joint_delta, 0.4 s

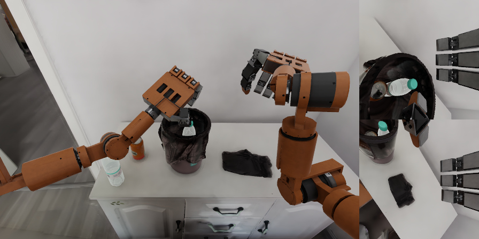R joints 153 -90 -100 -105 -40 93 24, 610 -365 381, 6 37 -93, -2 93 37, 63, tips -134 -47 135, -162 -118 133, -143 -149 130, -118 -174 117. L joints -157 -90 -7 64 -93 28 -128, 622 -108 302, 35 -4 -94, 94 0 35, 58, tips -134 57 131, -152 123 130, -127 150 127, -100 173 117. Torso joints 513. Base. Head -8 38. Camera 81 -9 695, 78 -11 -62, -14 -99 1

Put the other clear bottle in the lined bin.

R500500500500500500500499t500500500i500500500m499500500r500500500 L539543502640378682700499t500500500i500500500m499501500r499501500 B500500500 E500499
